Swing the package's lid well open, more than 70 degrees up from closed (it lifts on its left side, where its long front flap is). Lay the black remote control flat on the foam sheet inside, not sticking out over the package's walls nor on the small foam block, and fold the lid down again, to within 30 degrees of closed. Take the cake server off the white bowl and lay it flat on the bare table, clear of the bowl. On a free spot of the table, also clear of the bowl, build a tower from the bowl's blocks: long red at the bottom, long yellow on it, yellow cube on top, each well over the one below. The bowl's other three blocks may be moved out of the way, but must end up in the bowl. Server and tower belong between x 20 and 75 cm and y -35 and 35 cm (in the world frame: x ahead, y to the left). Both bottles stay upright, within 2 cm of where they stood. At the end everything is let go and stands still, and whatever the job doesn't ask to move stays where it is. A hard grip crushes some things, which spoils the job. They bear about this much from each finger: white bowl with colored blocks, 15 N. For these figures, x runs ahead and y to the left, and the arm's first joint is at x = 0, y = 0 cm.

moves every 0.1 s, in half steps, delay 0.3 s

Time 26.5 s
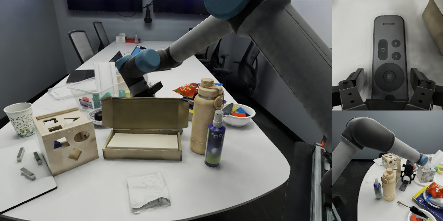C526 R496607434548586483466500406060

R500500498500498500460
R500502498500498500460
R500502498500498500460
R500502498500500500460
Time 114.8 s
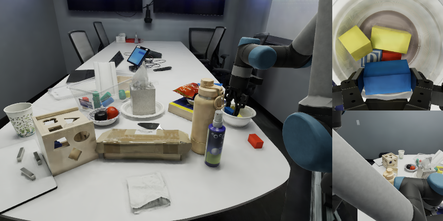C526 R575597450491599496526498403057

hold
hold
hold
hold
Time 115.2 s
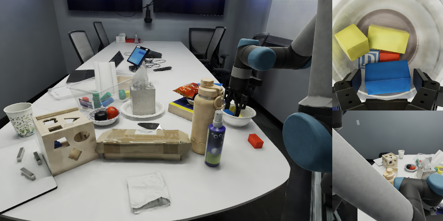C526 R575598449491599495526497403068

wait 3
R500482502
R501468504
R503436503500500500478
R503408505500500500478
R503418505500500500478
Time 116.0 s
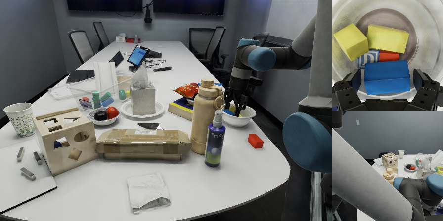C526 R575597449491599495526497403068

R503436503
R503460503500500500487
R503478503
R503488503
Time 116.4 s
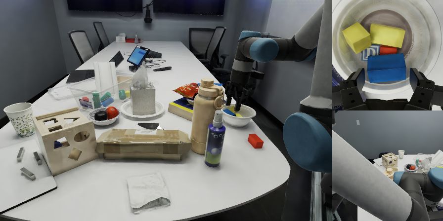C526 R575589449491599495526497403052

R503492503
R501494504
R501496504
hold
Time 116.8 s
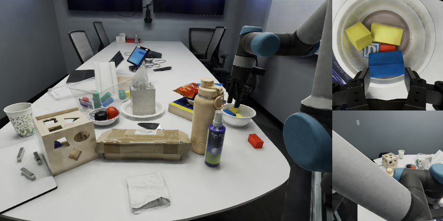C526 R575586449491599494526497403046

hold
hold
hold
hold
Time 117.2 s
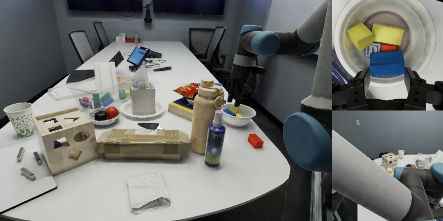C526 R575585450491599495526497403046

R502504501502498501500
R506508509511490501500
R513512517523478502500
R521516526535464502500
R528516530548454501500
R533510533555446497500
R536504528558442492500
R534496522557444488500
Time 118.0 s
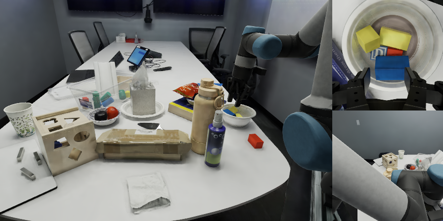C526 R576586452491600502533505406046

R531490515550450488500
R525490508540462488500
R515492502527476491500
R510496500515486494500
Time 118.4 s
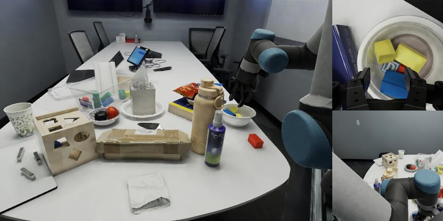C526 R581587456490597523554525420046

R505498497508492498500
hold
hold
R499502496
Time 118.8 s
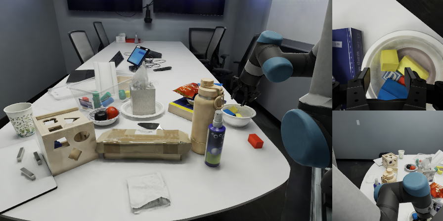C526 R583586458490593535565533431046

hold
hold
hold
hold
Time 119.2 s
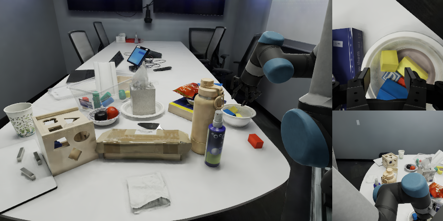C526 R583586457489593536566534432046

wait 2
R505508505495496512489
R511518510492490525489
R511518510492488527489
R512524514490486533490
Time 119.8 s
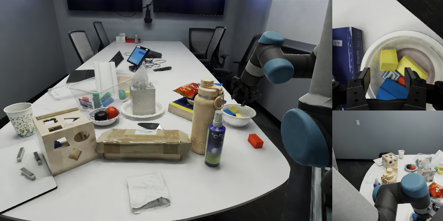C526 R583586457489593536566534432046

R512528516489482538495
R506534515491486531500
R500538516493490522500
R494542518497494513500
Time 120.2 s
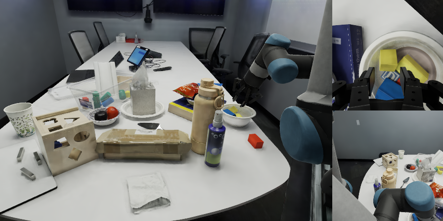C526 R584589458476592531565539434034

R492542516498498507500
R493534514
R493528512
R494522510
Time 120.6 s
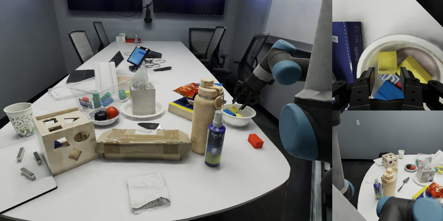C526 R584593460466590527564543436034

R494518508
R496512507
R495508505
R497504505500500500466
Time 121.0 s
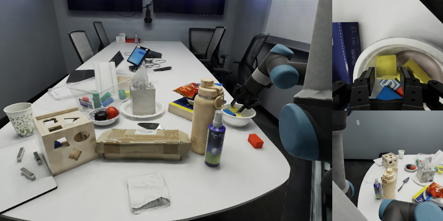C526 R583596460466590527563543436034

R497504505500500500466
R499502504500500500466
R499502504
R499502504500500500474
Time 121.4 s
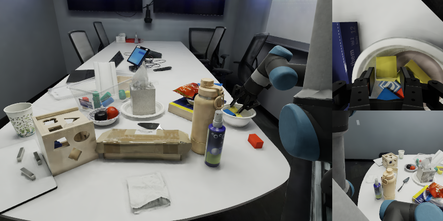C526 R583597461466590527563543436034

R499500502500500500475
R500500502500500500475
hold
hold
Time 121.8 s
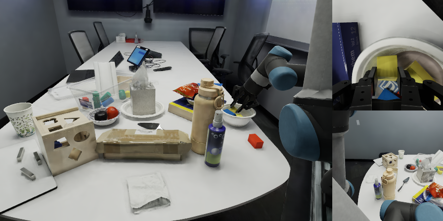C526 R583597461466590527563543436026

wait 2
R503486495
R507472494
R508450492
R510434491
R506424492
R503420495
R491424496500502498490
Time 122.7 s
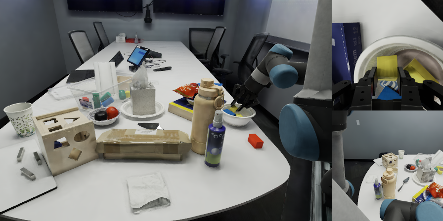C526 R583594461466590527563543436026

R482428494499506496490
R458416488496516493490
R437402480493522489490
R420386476490530486490
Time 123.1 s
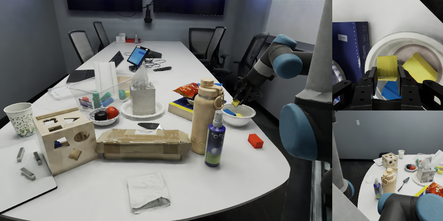C526 R583585460466590527563543435026

R407376474488532484490
R426402477491526488490
R449430484494518491490
R470458489497510495490
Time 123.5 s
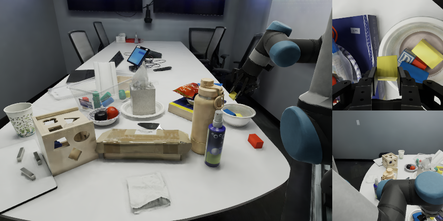C526 R577575458472592526559538429026

R484476494500506498490
R493486498
R496492499
R498494500
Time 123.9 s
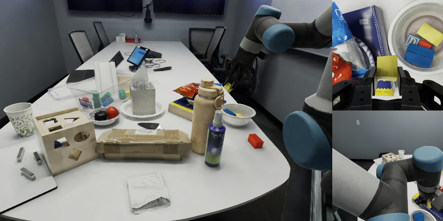C526 R570566456478594525554533423026

hold
hold
hold
hold
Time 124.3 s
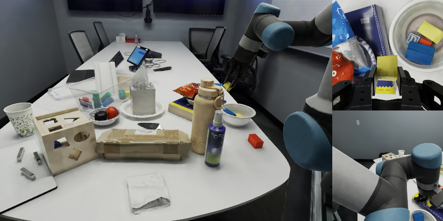C526 R569565456479594526553533422026

hold
R500506498498500499490
R494514493493506498490
R488528484486516495490
R480546476478526493490
R471562466471536491490
R464576455466546486490
R460586446464554480490
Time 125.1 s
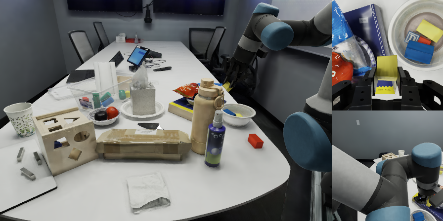C526 R568566455481595524551530419026

R458592438463560474490
R457594432465562467490
R460594430469562465490
R462588429474560461490
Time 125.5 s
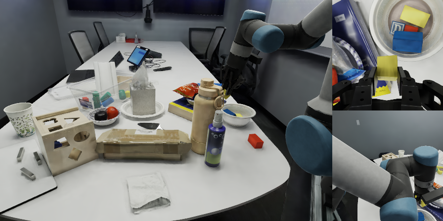C526 R565574450488598514538518409026

R467582432480558460490
R472572435486552458490
R476562444490544461490
R482550453496536466490
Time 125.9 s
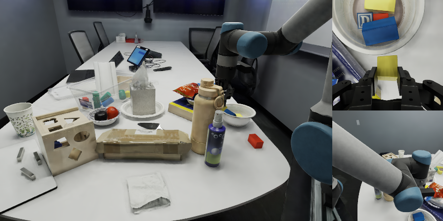C526 R559586441506600500511500401026

R487538466498526476490
R492526477498516484490
R497516486500510490490
R498510492499504494490
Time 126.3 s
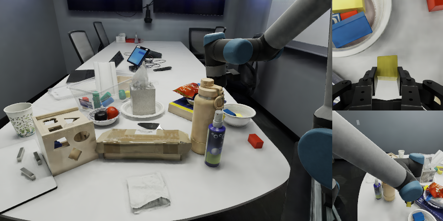C526 R556592435521598495493496400026

R499506494
R499506496
R500504498
hold
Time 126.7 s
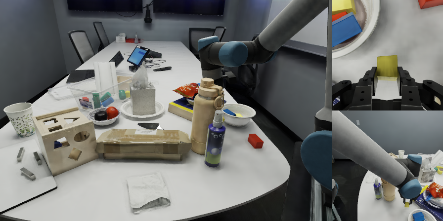C526 R556594434524597494489496401026

hold
hold
hold
hold
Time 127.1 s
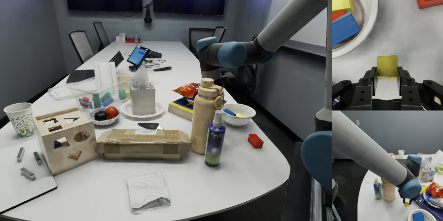C526 R556594433525597493489496401026

R496510501
R492522502
R490528502
R492532502
R496532501
R498528499
R501524498
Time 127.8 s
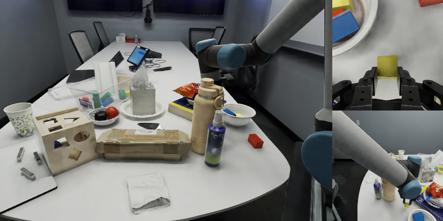C526 R555596434525597493489496401026

R503520495
R503518495
R503514495
R503510495
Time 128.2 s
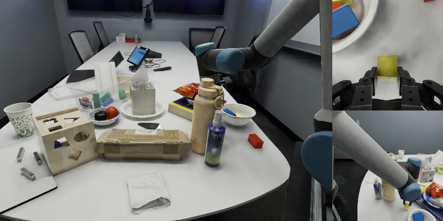C526 R555600434525597493489496401026

R503508497500502500517
R503506497500502500517
R501504498500502500517
R501502498500500500517
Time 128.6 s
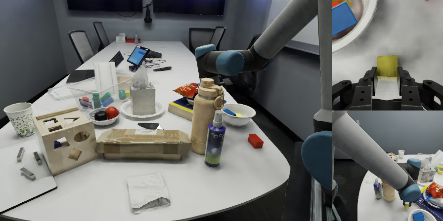C526 R555601434525597493489496401026

R502500500500500500517
R500500500
hold
hold
